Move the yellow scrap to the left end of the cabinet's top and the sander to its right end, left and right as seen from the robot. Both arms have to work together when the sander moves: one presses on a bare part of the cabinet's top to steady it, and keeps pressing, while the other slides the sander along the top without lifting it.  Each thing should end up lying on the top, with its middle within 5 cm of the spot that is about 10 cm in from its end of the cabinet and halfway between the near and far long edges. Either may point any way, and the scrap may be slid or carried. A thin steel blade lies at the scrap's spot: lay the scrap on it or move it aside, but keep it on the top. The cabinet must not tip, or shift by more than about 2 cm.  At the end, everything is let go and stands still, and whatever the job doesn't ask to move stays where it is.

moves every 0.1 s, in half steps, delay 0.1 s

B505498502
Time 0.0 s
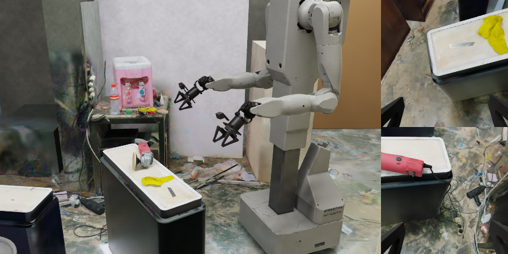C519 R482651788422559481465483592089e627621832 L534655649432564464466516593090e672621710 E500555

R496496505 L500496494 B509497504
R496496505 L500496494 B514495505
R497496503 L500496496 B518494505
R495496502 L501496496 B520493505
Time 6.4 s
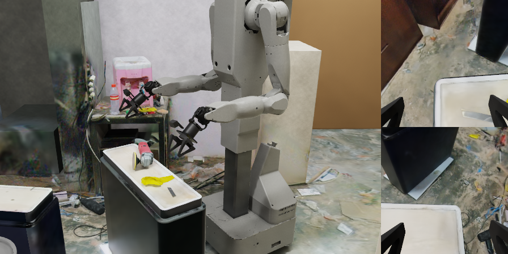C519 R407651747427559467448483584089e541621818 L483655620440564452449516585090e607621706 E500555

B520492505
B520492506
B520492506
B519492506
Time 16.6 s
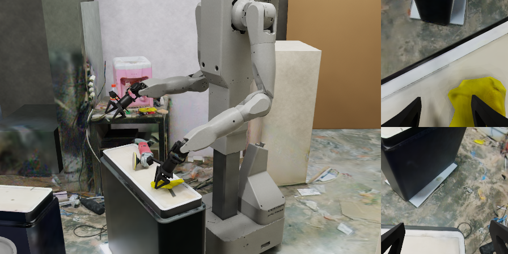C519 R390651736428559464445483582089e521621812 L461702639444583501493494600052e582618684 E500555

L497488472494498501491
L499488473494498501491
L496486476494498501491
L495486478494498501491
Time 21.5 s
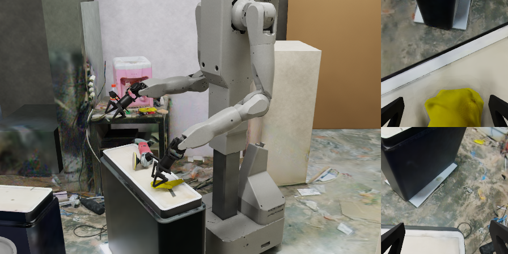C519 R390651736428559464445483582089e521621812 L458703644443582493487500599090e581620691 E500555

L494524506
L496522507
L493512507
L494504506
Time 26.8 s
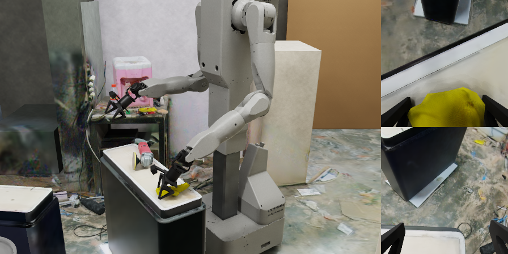C519 R390651736428559463445483582089e521621812 L465709629443582499489493599074e580617681 E500555

L496488481492498502500
L497482476487498501500
L496482469486498500500
L496482459487498501500
L495480453487496501500
L495482449487496501500
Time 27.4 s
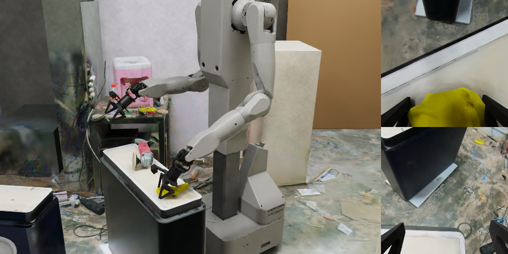C519 R390651736428559463445483582089e521621812 L466709629444583497489496599074e581617682 E500555

L496486447489496502500
L498488448489498502500
L498494453490498501500
L501496455490496501500
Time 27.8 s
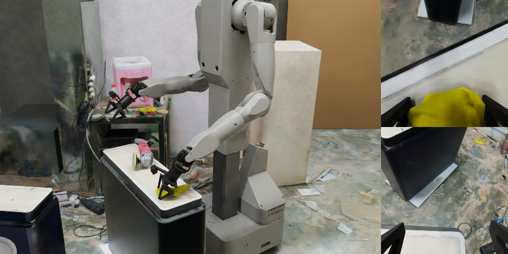C519 R390651736428559463445483582089e521621812 L465709628443582496489497599074e580617681 E500555

L500500500500500500500
L500500500500500500500
L503500495
L502498494
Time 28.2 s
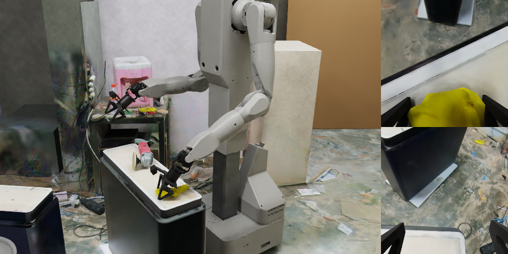C519 R390651735428559463445483582089e521621813 L465709627442582497490497599074e580617681 E500555

R513506502504492498500 L502498494498500499517
R524514504509482494500 L502498494498500499517
R536522511514472490500 L502500489496498499511
R500500500500500500500 L500500500500500500500
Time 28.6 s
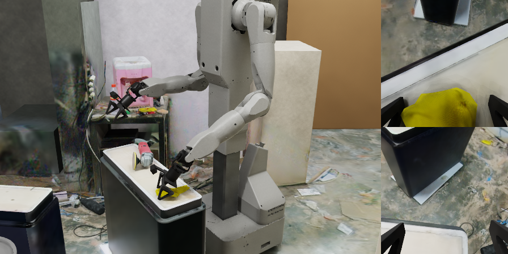C519 R393652734434562459437483576089e520620816 L465709629442582499490494599089e580617681 E500555

R500500500500500500500 L500500500 B500500500
R509500482 L501500496
R516504479498494496500
R497500505 L501500496
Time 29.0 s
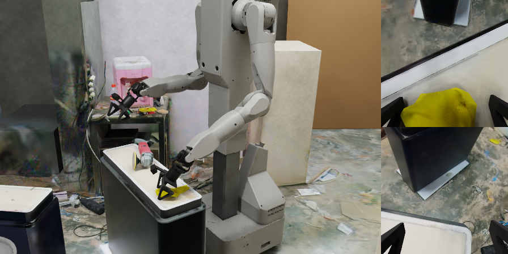C519 R396653733436564457434483573089e519620819 L465709629442581499490494599090e580617681 E500555

R496498507 L501500496
L502500494
L501500496
L502500497
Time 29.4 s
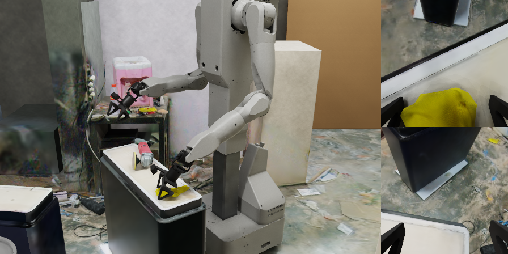C519 R395653734436564457435483574089e518620820 L465709629442581499490494599090e580617681 E500555

R512506503505490496500 L502482497
R524514507509482494500 L501462496
R533520515514474493500 L497438498494498501500
R538526523517470492500 L488416490489498505500
R524518521513478494500 L486430481489498505500
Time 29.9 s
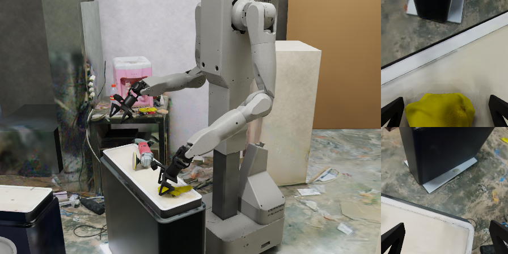C519 R400655734445569453424483563089e515618827 L465704636444583503491490599090e584618683 E500555

R519514518511482495500 L480460494490496508495
R526514512509482494500 L473482516489494509495
R535520509513476492500 L464484541489496509491
R529520517514476493500 L456486562491498511491
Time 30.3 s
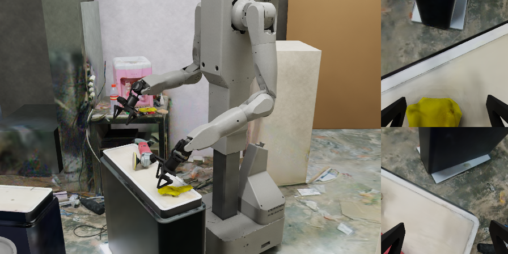C519 R406659736456575450415483550089e509614837 L463699639441581499489494599083e586619687 E500555

R524516518513478494500 L454482556491496513491
R522514517512478493500 L457482543490494512491
R526514512512476493500 L459484540490494512491
R524512511512476493500 L458484542490496512491
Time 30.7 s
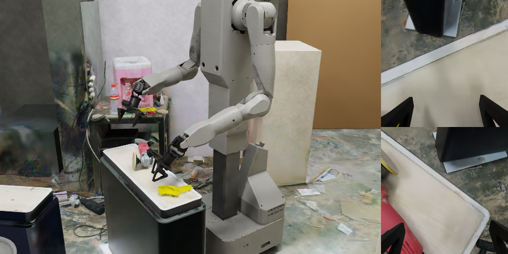C519 R413663739469581451407485534089e503609845 L456700654437577496488495599068e584621698 E500555

R520512513511478495500 L457484546491496511491
R526514515513474494500 L466496545491496511491
R535520516515470491500 L471508541490494512491
R520512513511478495500 L485508516491496506491
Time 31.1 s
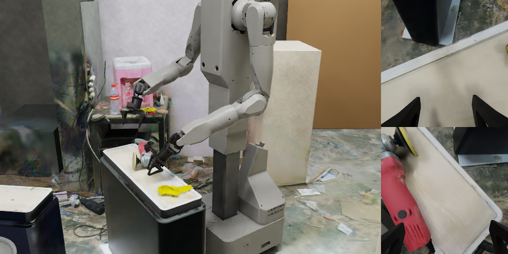C519 R421667740483587453402489515089e496604851 L449701668432573493487497599053e582621706 E500555

R512510515511478498500 L502522497493496503491
R523514515513474494500 L510528478493496503491
R519512510510480492500 L512522467492496502491
R509508511509482497500 L507506464492496502491
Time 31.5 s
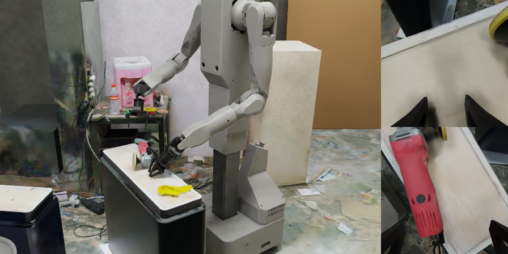C519 R428671743495591459400494497089e488599854 L450708675431572494487497599037e581622711 E500555

R515510510511480495500 L505502467493496503491
R521510509509480494500 L507502468494496501491
R506504506507488497500 L505502470494498498491
R504504508506490499500 L508504469494498498491
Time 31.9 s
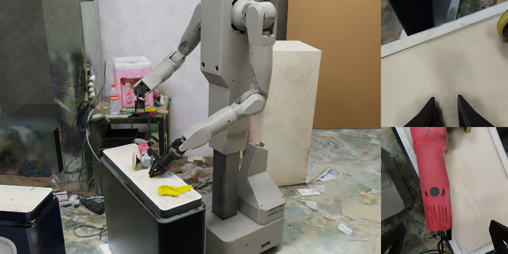C519 R432673744504593464401498485089e483597855 L450709673430571492486498599022e581622710 E500555

R508504506504490498500e495498497 L508504474494498498491
R510506507505490496500 L511506476494498498492
R509508504505492496500 L513508477496498499494
R504504501 L517512482497498498495
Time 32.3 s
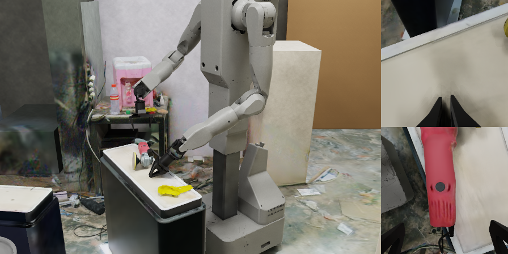C519 R434674746508594468402500478089e482596855 L451709672429570490486499599007e581622710 E500555

L520516487
L521518490
L522518493
L520518492
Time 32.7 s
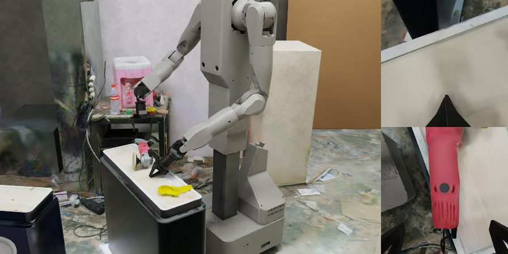C519 R435675745509594468403501477089e481596854 L451709671428569490485500599000e581622710 E500555

L520518492
L520518492499500494500
L520518492
L520518492499500494500
L520518492497500493500
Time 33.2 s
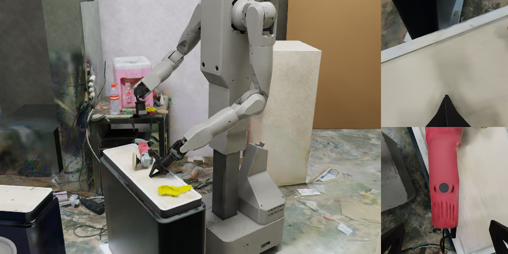C519 R435675745509594468403501477089e481596854 L451709671428568490486500599000e581622710 E500555

L522518493497500493500
L520518492499498494500
L520518492499498494500
L520518492497500493500e508500488
L520518492497500493500
L519518493497500493500
L519518493500500493500
L520518492500500493500
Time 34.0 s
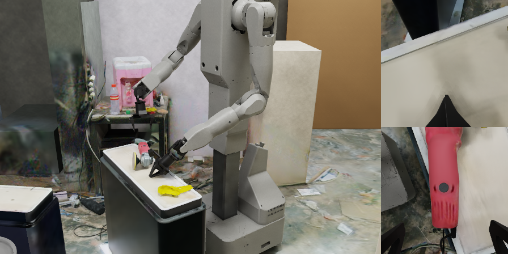C519 R435675745509594468403501477089e481596854 L451709671428568489485500599000e582622709 E500555

R502524489 L518516491500500493500
R505548477500496500500 L517514489497500493500
R510564466 L515512491497500493500
R520566456498494499500 L515512491497500493500
R514562457 L514510490499498494500
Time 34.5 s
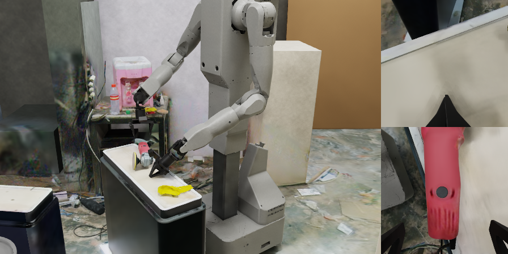C519 R435684743509595470403501474089e482599849 L451709671428568490486500599000e582622709 E500555

R507562461 L514512490499498494500
R505560467500500500500 L514512490497500493500
R504540476 L514510490497500493500
R507532478 L514512490497500493500
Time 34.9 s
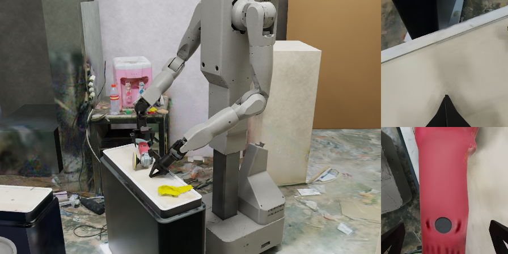C519 R437697738510595470404502473089e484604840 L451709671428569490485500599000e582622709 E500555

R504532479 L514512490499500494500
R500534486 L514512490499498494500
R503524485 L514510490499500494500
R507518486 L514512490499500494500
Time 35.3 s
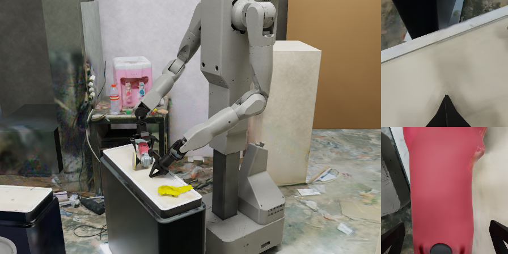C519 R437703735510595470404502473089e484607835 L451709671428569490486500599000e582622709 E500555

R504516486 L514512490497500493500
R502516489 L514512490497500493500
R501510491 L514512490
R503502492499500502460 L514512490
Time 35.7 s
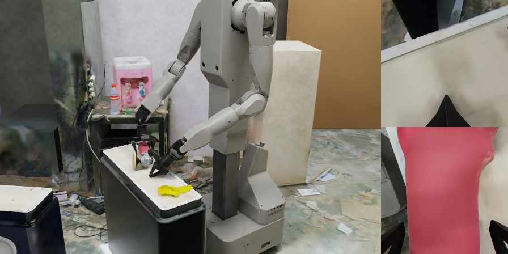C519 R438706734510595470404502473089e485608833 L451709671428569490486500599000e582622709 E500555

R502498494499500502460 L514512490
R502500494499500502460 L514512490
R499500494499500502460 L514512490
R499500494499500502460 L514512490
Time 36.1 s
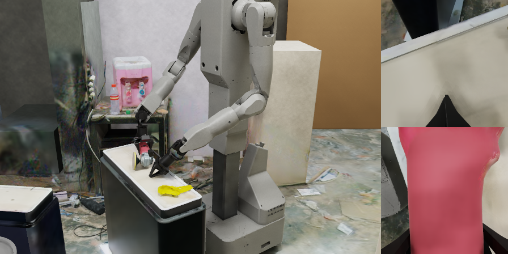C519 R438706734511595471404502473059e485608833 L451709671428569490486500599000e582622709 E500555

R499498494499500502460 L514512490
R499492494 L514510490
R499488494 L514512490
R498482496 L514512490
R501482496 L514512490
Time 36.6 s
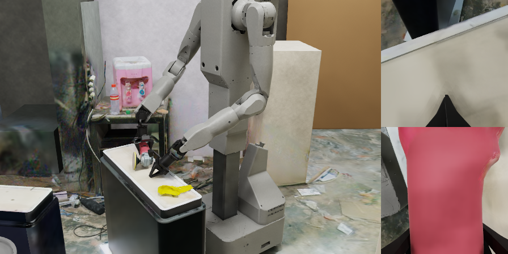C519 R438706734510595471404501473059e485608833 L451709671428569490486500599000e582622709 E500555

R503484492 L514512490
R502486494 L514512490
R500486493 L514510490
R500486493 L514510490
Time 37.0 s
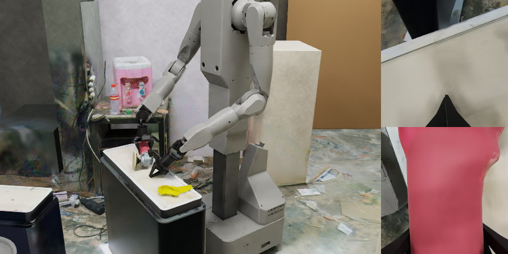C519 R438706734508596472404500473059e485608833 L451709671428569490486500599000e582622709 E500555

R500486493 L514512490
R502488494 L514510490
R500490493 L512510493
R500492493 L512510493
R500492493 L512510493
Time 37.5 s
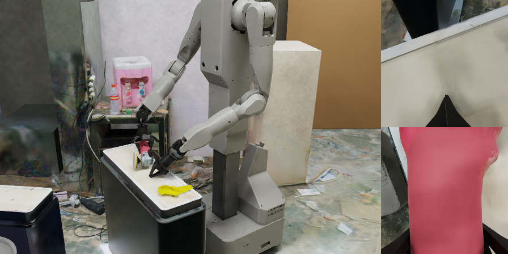C519 R438705735509596472404501472059e485608834 L451709671428569490486500599000e581622709 E500555

R500494493 L512510493
R499496494 L512510493
R499496494 L512510493
R499498497 L512510493
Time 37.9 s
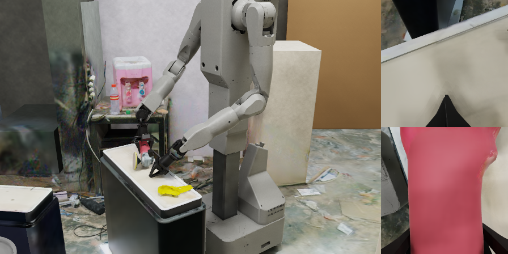C519 R438705734509595471404501472059e485608834 L451709671428569490486500599000e581622709 E500555

L513510492
L512510493
L512510493
R486498510500498500490 L512510493
R471498522500494500490 L512510493
R455498535500490500490 L512510493
R439500548501490503490 L512510493
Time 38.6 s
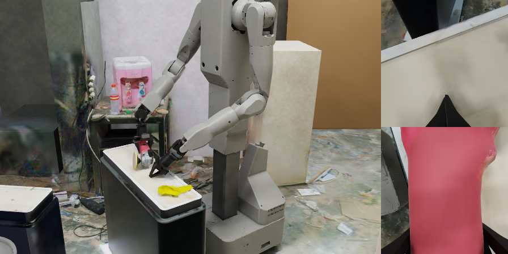C519 R437705735512595470405502469059e484607834 L451709671428569490486500599000e581622709 E500555

R429500556502492504490 L513510492
R423502562504494505490 L513510492
R420500562504494505490 L512510493
R420500562504492505490 L512510493
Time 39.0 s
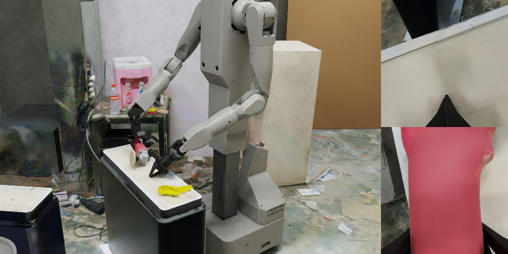C519 R428705743515594470408502460059e479604836 L451709671429569490486500599000e581622709 E500555

R422500564504492505490 L512510493
R425500559506494506490 L512510493
R440502547506498506490 L512510493
R449502541504500505490 L512510493
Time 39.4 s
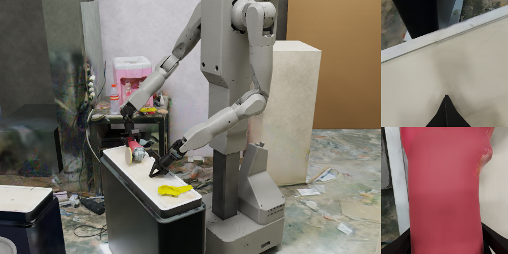C519 R418704751517594471411502454059e474601836 L451709671429569490486500599000e581622709 E500555

R453502538504498505490 L513510492
R455502540504498505490 L512510493
R455502540506500506490 L512510493
R457502539506502506490 L512510493
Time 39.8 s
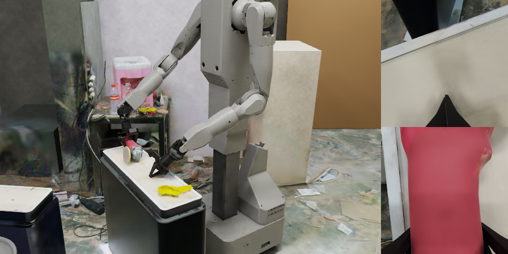C519 R414704753519594471413502451059e472600835 L451709671429569490486500599000e581622709 E500555

R461502537506502506490 L513510492
R462502535506502506490 L513510492
R462502535504502505490 L512510493
R461502537506502506490 L512510493
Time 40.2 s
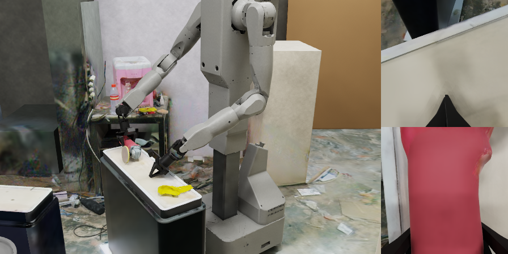C519 R412704755519594471414502449059e470599835 L451709671429569490486500599000e581622709 E500555

R461502537507502504490 L512510493
R466502533506502506490 L512510493
R470502531506504506490 L512510493
R475502527507504504490 L513510492
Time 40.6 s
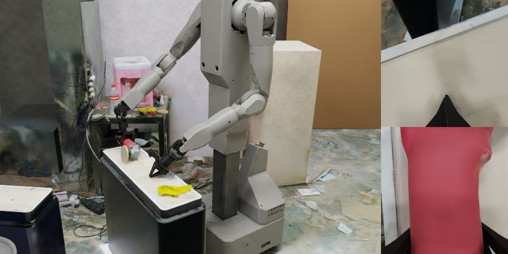C519 R410704757519594472415502448059e469598835 L451709671429569490486500599000e581622709 E500555

R476504525505504503490 L513510492
R476504525504504505490 L512510493
R476504525506506506490 L512510493
R480502523505504503490 L512510493
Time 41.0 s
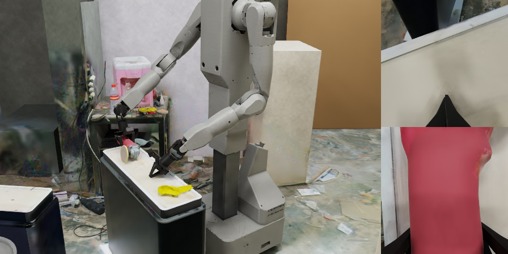C519 R409704757519594472415502448059e469598835 L451709671429569490486500599000e581622709 E500555

R482502519503504502490 L512510493
R487500513 L512510493
R493500507 L512510493
R495500504 L513510492
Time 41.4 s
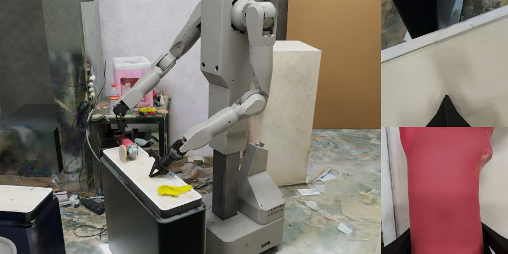C519 R408705759518594473414502450059e469598835 L451709671429569490486500599000e581622709 E500555

L513510492
L512510493
L512510493
L512510493
L513510492
R501508498 L512510493
R501516498 L512510493
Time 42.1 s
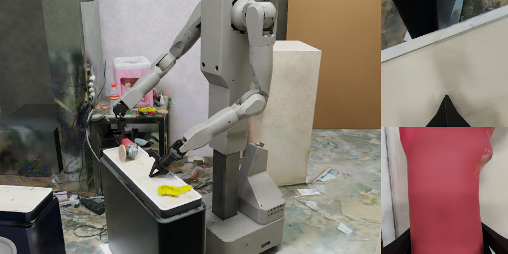C519 R407705760518594473414502449059e469598835 L451709671429569490486500599000e581622709 E500555

R502512497501500503531 L512510493
R504510498501502503531 L512510493
R508508498500500500528 L513510492
R526514500502498494508 L513510492
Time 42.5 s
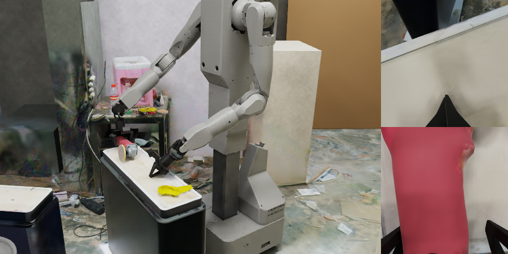C519 R402704760514595472413498451085e468598834 L451709671429569490486500599000e581622709 E500555

R537520498503498492500 L512510493
R538520497502496494500 L512510493
R531516501502496494500 L512510493
R519490508 L503496488
